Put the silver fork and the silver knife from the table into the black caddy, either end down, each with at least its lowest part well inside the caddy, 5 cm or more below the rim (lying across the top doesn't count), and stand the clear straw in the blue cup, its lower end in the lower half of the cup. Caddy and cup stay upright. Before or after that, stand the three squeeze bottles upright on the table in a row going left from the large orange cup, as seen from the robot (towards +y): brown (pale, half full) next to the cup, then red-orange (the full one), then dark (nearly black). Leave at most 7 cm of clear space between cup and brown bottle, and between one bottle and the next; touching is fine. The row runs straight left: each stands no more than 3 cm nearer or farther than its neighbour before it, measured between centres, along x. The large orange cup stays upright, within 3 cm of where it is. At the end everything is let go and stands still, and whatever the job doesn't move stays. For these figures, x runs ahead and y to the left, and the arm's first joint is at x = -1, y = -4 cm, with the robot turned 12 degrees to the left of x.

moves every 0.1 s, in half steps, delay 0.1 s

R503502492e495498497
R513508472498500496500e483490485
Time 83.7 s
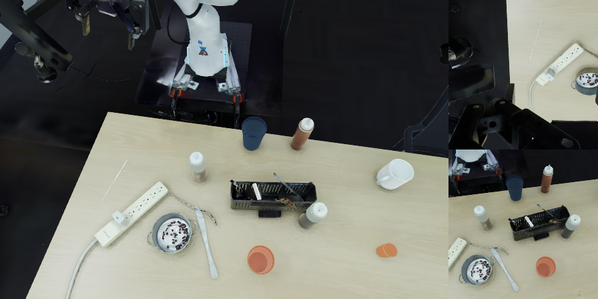C563 R442602370471593479595527485087e493551499

R530518441495500492500e466480464
R550532401493502489500e445468437
R573548364492504483500e430458404
R597562334491504480500e426452369
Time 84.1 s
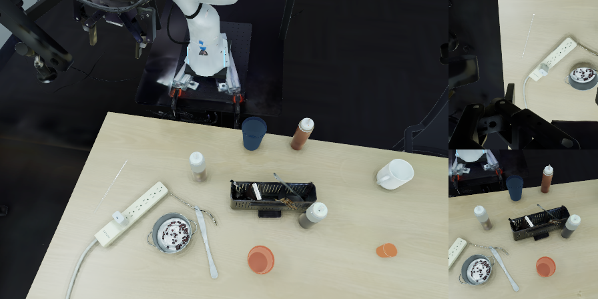C563 R448605363474594476596523486087e489549495

R621578314492506479500e433450335
R647596302494510480500e453458308
R676614301496512481500e480468287
R627584353497510489500e498482334
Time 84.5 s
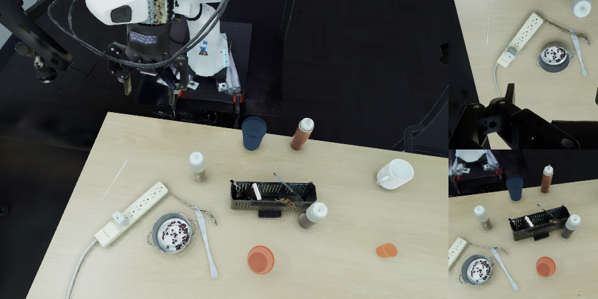C563 R468617339484595472598512484087e480543478

R645594359498510492500e526494330
R668604364494512494500e555508329
R712624364492512495500e585522322
R665600398492510497500e574522362
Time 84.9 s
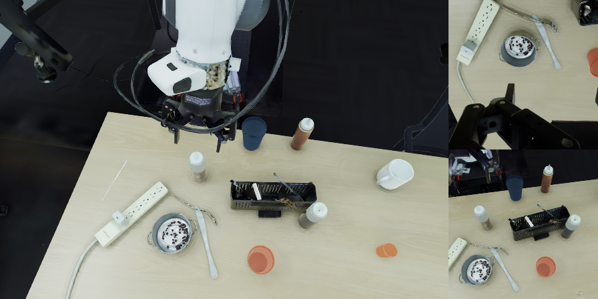C563 R493632320488595470598506480087e482542454

R682612409491508499500e597536367
R692616419487508501500e618548383
R723620430480506502500e649562397
R685594446483504504500e630554423
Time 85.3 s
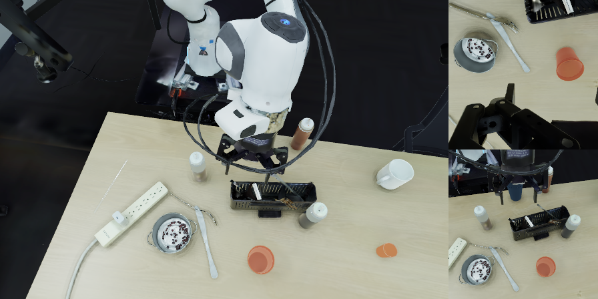C563 R520649310490594468597503477087e494546437

R695600457480502506500e647564439
R680592464478500505500e645570456
R672582471475500503500e637572473
R656572480477498502500e626570487
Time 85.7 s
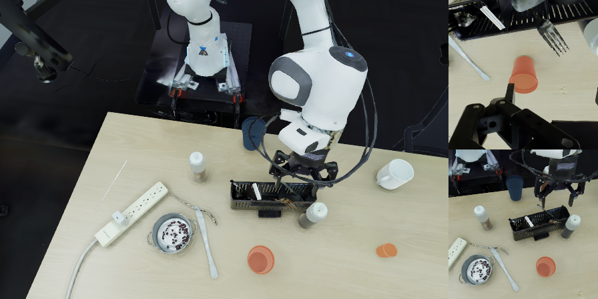C563 R551665309490591461597502478087e513553429

R626556484480498502500e605562495
R583534481485498502500e572546498
R540512478487500501500e542528498
R513498475491502499500
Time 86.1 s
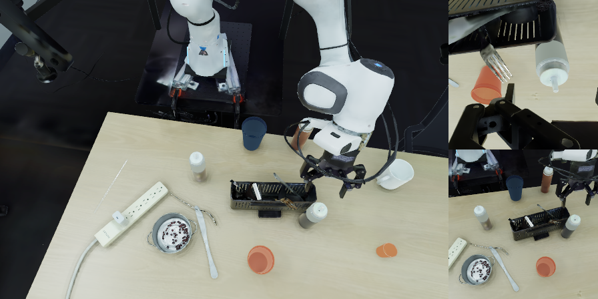C563 R571675310490588454598501480087e528561428

R499490476493502500500
R496488481
R500490486
R501492487
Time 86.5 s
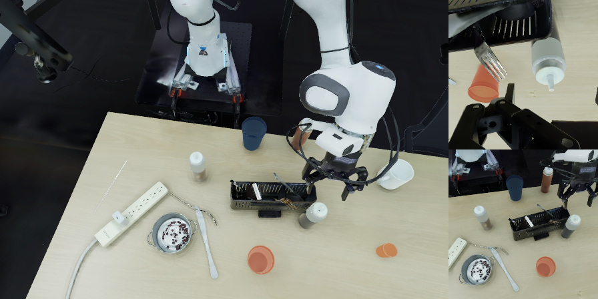C563 R571675308490587452598500480087e529562428

R502494489
R503498492
R500500496
hold
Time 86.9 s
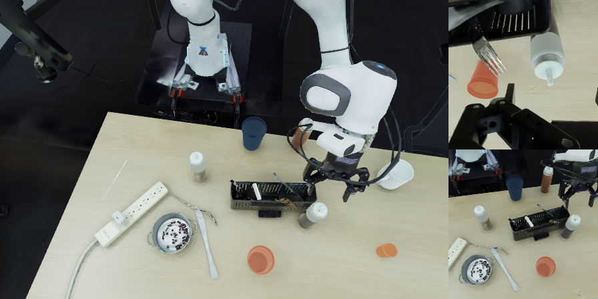C563 R571674307490587451598500479087e529562428

hold
hold
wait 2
R499520497501500498494
R498540492501500498494
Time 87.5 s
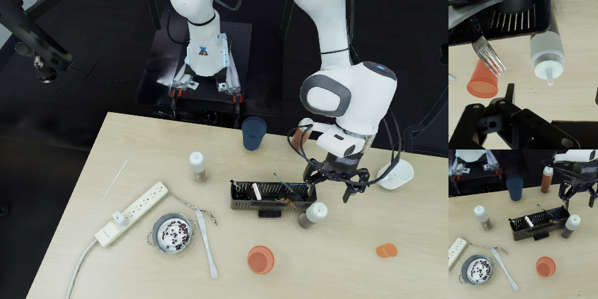C563 R571674307489586451598500479087e530563428

R497568486501500498495
R496590481
R498578485
R501582479
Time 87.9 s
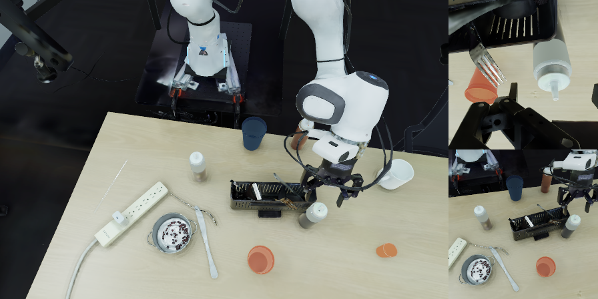C563 R570682305489586450598501480081e533567425

R504584479
R507568481
R508554484503502495500
R508538486503502495500
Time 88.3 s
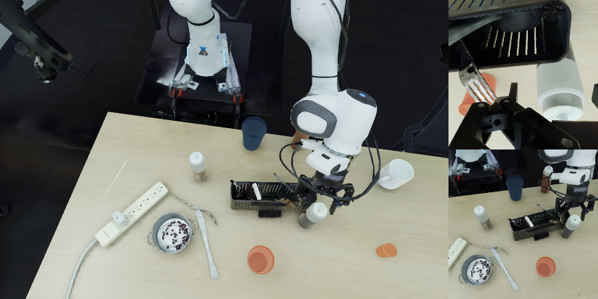C563 R569693303488586450598502480081e537573421

R510520492503502495500
R509508496503504495500
R507502500504504493500
R506500501504504493500
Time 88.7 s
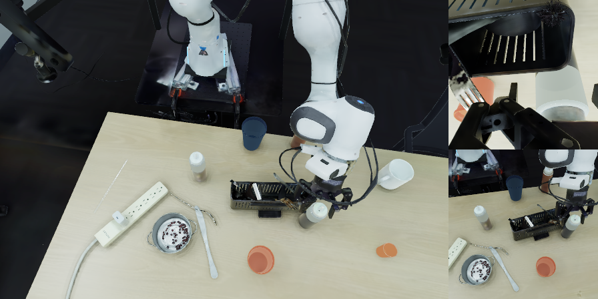C563 R569696302488585449598502481081e538576419

R504502505504502493460
R504502505505502496460
R504502505505502496460
R504502505505502496460
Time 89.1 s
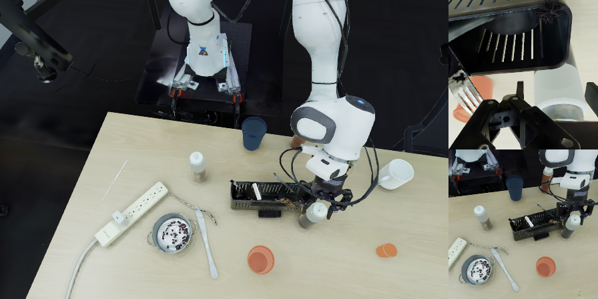C563 R570696301488585449598502480064e538576419

R502502504505502496460
R501500503504500498460
R501500506503500499460
R500502507503500499460
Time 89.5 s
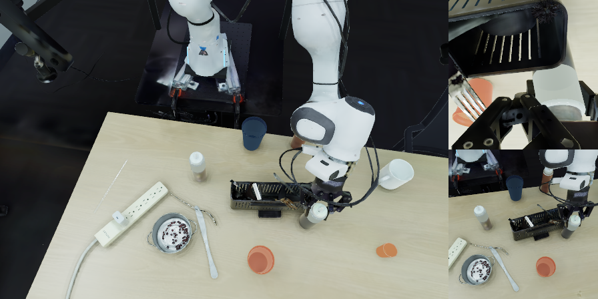C563 R570696301489586450598500479049e538576419

R500502507
R500502507
R500502507
R500502507
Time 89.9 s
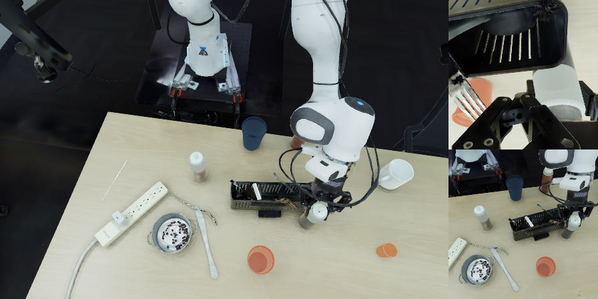C563 R570696301490586451598500479049e537576419

R500486507
R500470504
R502442489
R506412471
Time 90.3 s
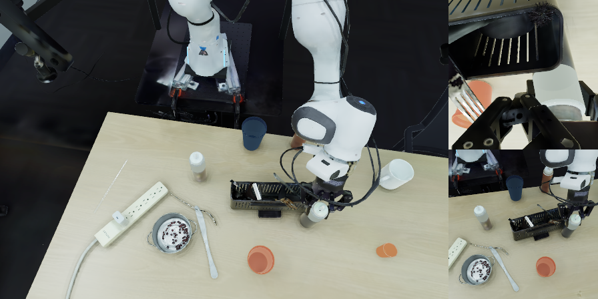C563 R571695302490587452598500479049e537575419

R504418467
R499436471
R496462481
R494480487
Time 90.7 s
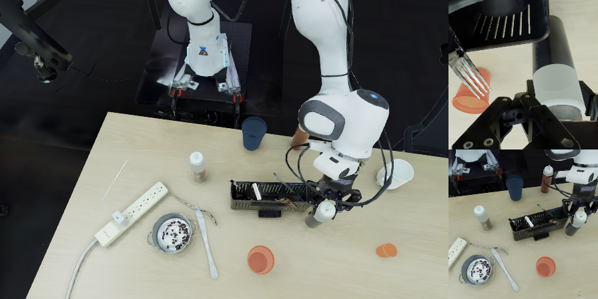C563 R572687300490587452598500479049e534572420

R496486488
R496486488
R494486487
R495488490
R495490492
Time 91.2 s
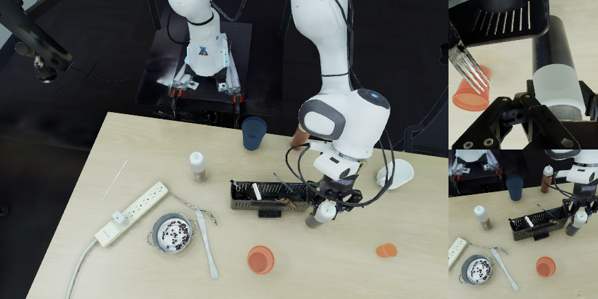C563 R572686299490587452598499479049e534572419

R496492495
R497496498
hold
hold
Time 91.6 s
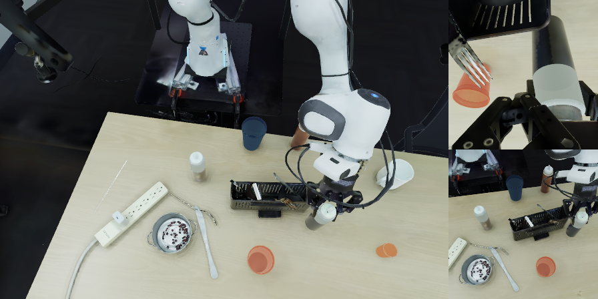C563 R572685298490587451598499479049e533572419

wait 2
R504492474499488502490
R506484445499478502490
R507484440500480500490
R509492421501478498490
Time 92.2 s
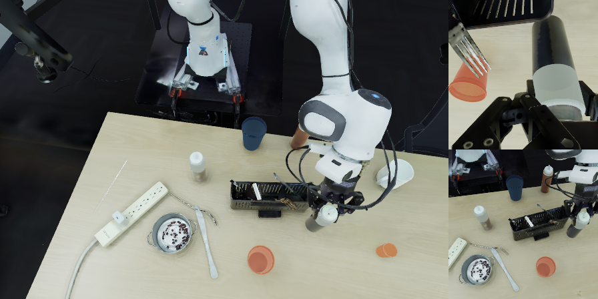C563 R572683295491586451599501484049e532572418

R513504411501474498490
R520512400502470497490
R519520413500476496490
R522528408500476496490
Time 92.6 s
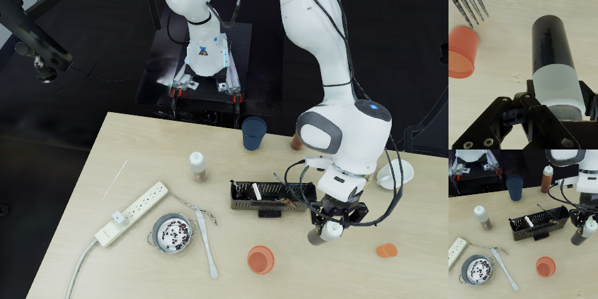C563 R571680285497587450600502498049e528574411

R524534404500474496490
R530536396501470494490
R526534410501478494490
R522542405501478494490
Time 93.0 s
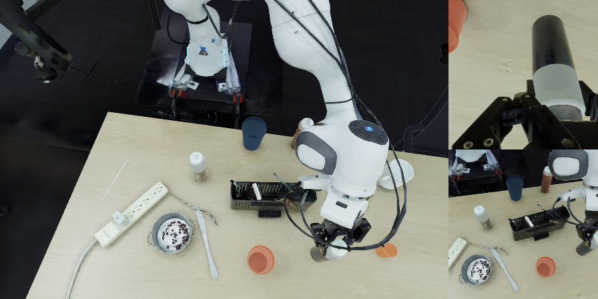C563 R573681273503587451599503512049e524582402

R523550403501474494490
R527550411500476493490
R523562422500478493490
R519570436498482492490
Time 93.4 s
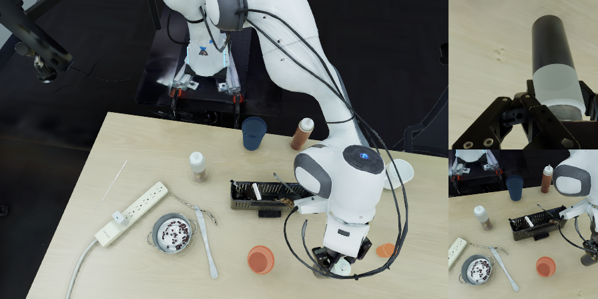C563 R574685263509587452597503524049e520592394

R518566457500488493490
R516558470501494491490
R515544479501498491490
R512534484501500491490
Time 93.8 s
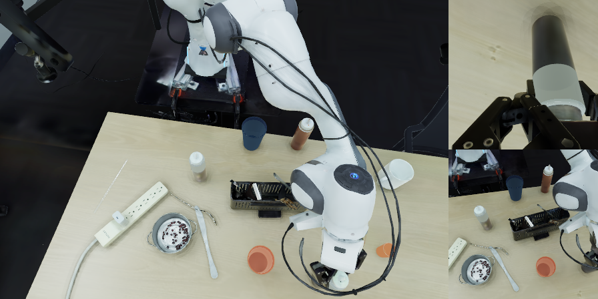C563 R575692258512587453595504531049e518602389

R511524483501500491490
R508518479501502491490
R507516485501502491490
R506516494500502493490
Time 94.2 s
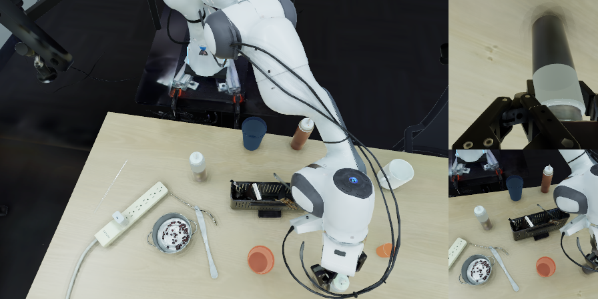C563 R575694257513587453595503532049e519605389

R507518497500502493490
R506518499500502493490
R506518499500502493523
R506518499500502493523
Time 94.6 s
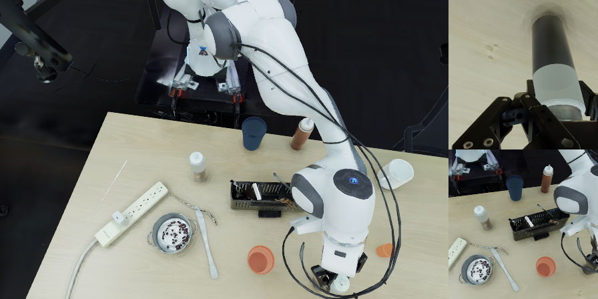C563 R575693256513587453595503532049e519605388

R506518499500502493523
R506520499500502493517
R506518499500502493507
R504518498
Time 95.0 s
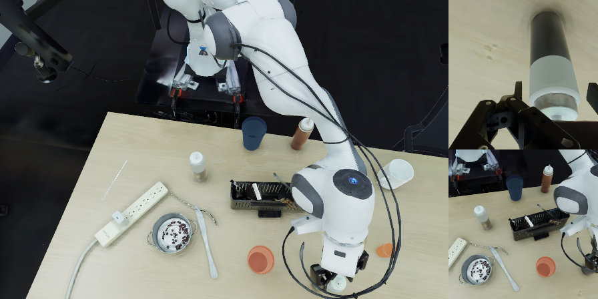C563 R576694256514587453595502531072e519606388

R499514497
R499508497
hold
R501496498
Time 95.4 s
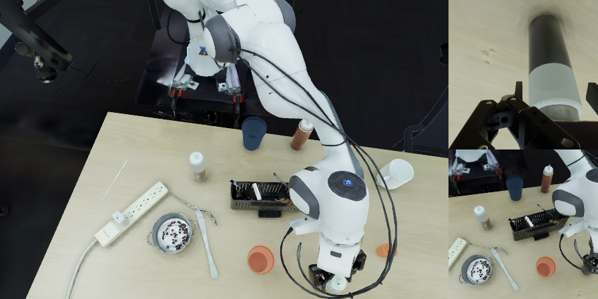C563 R576696256515587452595500530071e518607388

R503496499
R501496498
R497466508
R494434517
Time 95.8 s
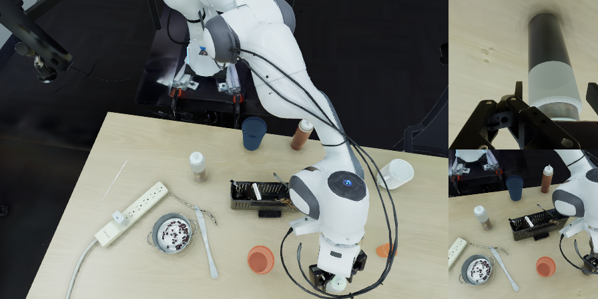C563 R576696256516586452595500530071e518606388

R490392527502494501500
R486358541503490502500
R483340553505478503500
R479338564508466505500
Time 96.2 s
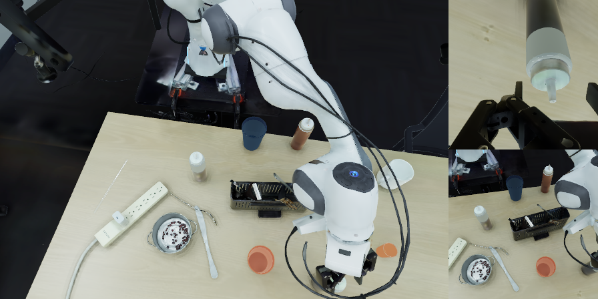C563 R577682255519584450594499534071e516599389

R476344584510458506510
R475354597510454506510
R473372622509452508508
R475386642509452508500
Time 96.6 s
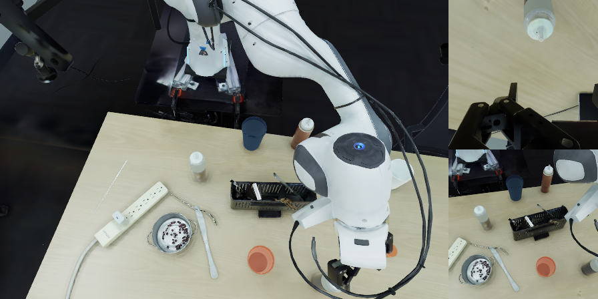C563 R577657260529584454586499551082e509583394

R476430624508464510500
R476470596508480510500
R476500568506490509500
R479518548507496507500
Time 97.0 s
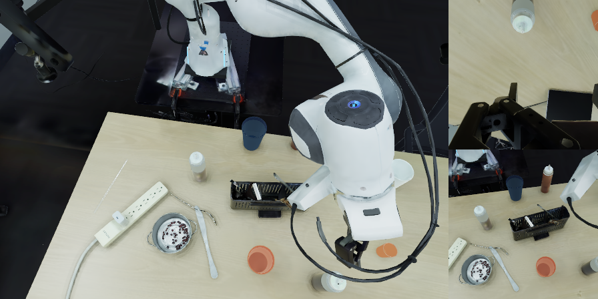C563 R576643271535585460576500565082e502570401

R482518536506498506500
R482512529504500505500
R485504524
R490500520
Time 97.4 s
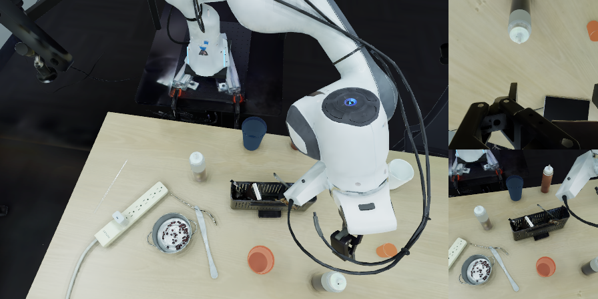C563 R575645274534586462575500566082e501568402

R494498513
R497500505
hold
R500502496
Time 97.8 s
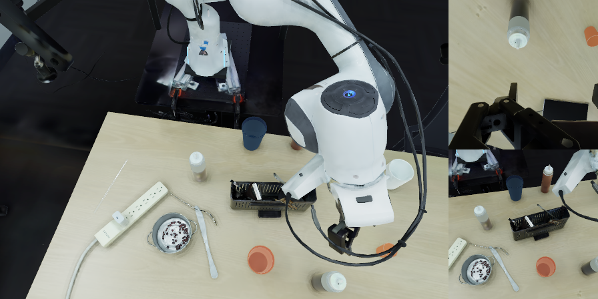C563 R574645277533587463575500567082e500566404

R501502494
R503502492
R504502493
R504502493
R504502493
R504502493
R504502493
R505502496500500500500e503506495
R507506507502494501500e504502500
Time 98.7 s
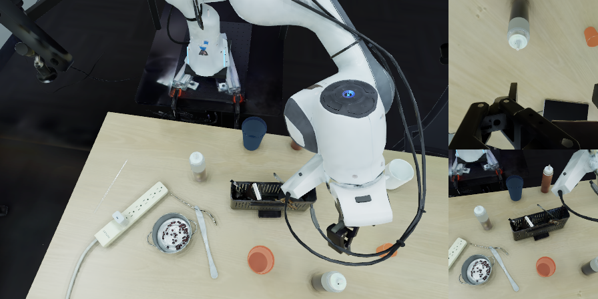C563 R573645277533587463575500566082e500566405

R511514524502488504500e506496506
R516522546503480507500e509488515
R518530570504470509500e510478525
R516538595506462513500e511468540
R510538617506456513500e509456553
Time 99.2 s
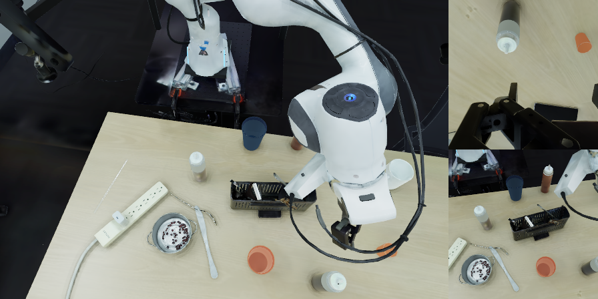C563 R577649281535588467569500572082e502565405

R501536635507452516500e506446565
R492534653507450516500e503440575
R484534665508446514500e497436583
R475534676507444511500e493434590
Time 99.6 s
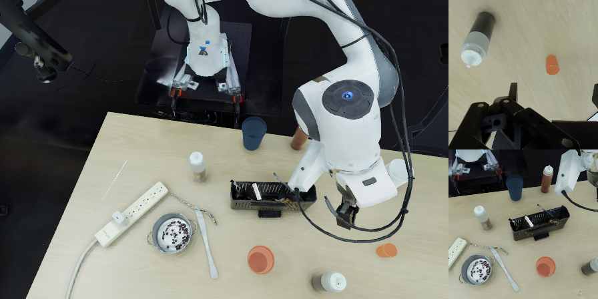C563 R581656297537590477552501585082e504562410

R468536680505442510500e491434593
R460534685505442508500e486436598
R456532687504444505500e482440600
R453528688503446499500e478442599
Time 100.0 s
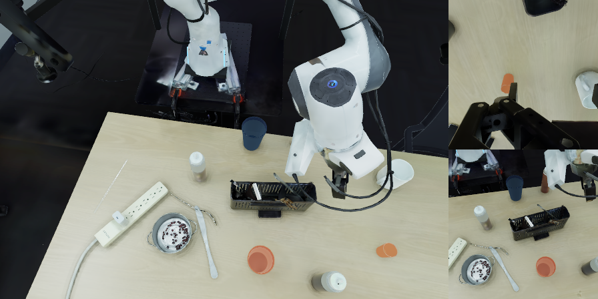C563 R580663319539592490527499596082e504555420

R451526684502446497500e473446599
R450522678501448494500e468452596
R450520671500452493500e466456592
R451516661499456490500e464462588
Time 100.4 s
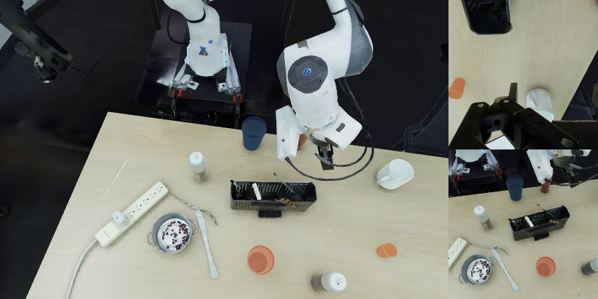C563 R576670342541591501504497600082e503549430

R453512650499460490500e462466583
R456508638499464487500e461470577
R461504622499468487500e464474569
R468500605497472489500e465480560
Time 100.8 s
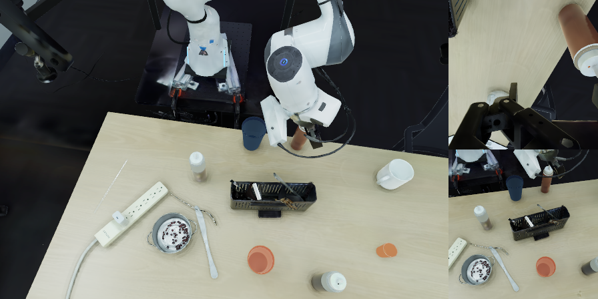C563 R571674360545589508486498599082e500546438

R473496585497476489500e470484552
R481492564498482492500e473486542
R486488545499488494500e480490532
R490488531500492496500
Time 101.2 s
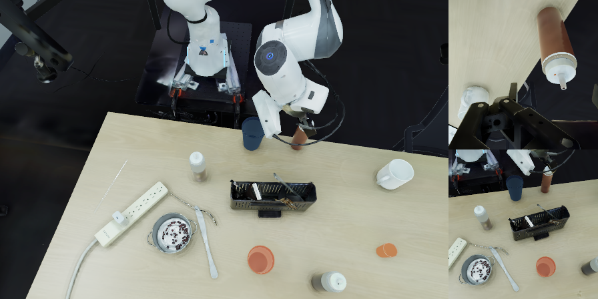C563 R568675370547588512478499597082e497544443

R492488524500492496500
R494488520500494496500
R494488520500494496500
R494488520500494496500
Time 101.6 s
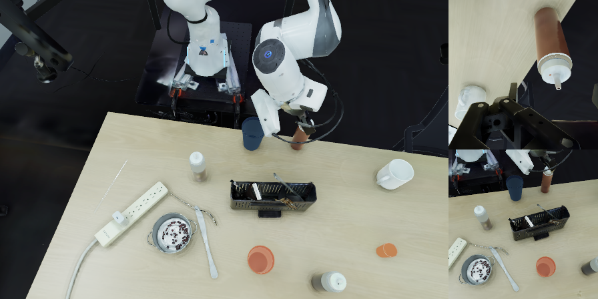C563 R568675371547587512477499597082e497544444

R496490518499494497500
R497492512
R499494506
hold
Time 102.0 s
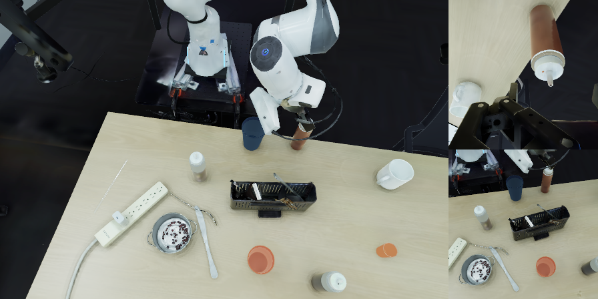C563 R567674373548587513474500597082e496543446

hold
R499504497
R499504497
R499504497
R501504498
R501504498
R501504498
R501504498
R501504498
R506524499
R512544500
R521572501
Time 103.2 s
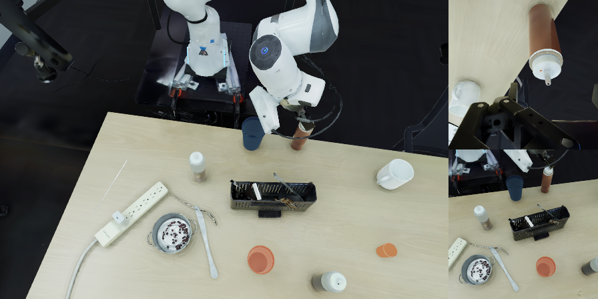C563 R567674374548586513474500596082e496543446

R524592499
R523580493
R527584491
R532586487
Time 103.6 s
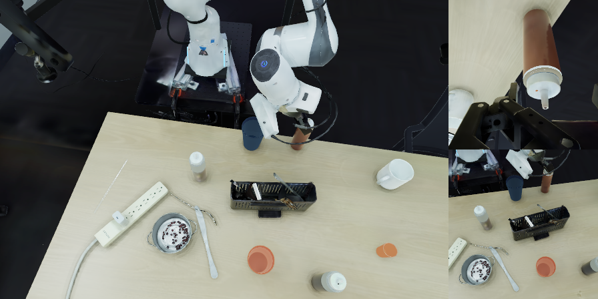C563 R569685376549586515473498596082e501546439

R530574486
R525560487
R521544485
R515522483
